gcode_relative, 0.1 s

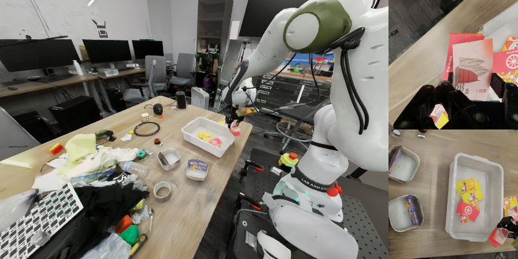R 384 -304 140, 0 -2 -100, 67 74 -1, 58. Camera 276 507 657, 37 -72 -59, -87 -48 3

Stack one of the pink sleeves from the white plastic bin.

G91 G1 X-0.3 Y-0.5 Z-5.6 A0.0 B0.0 C0.0 S46.2
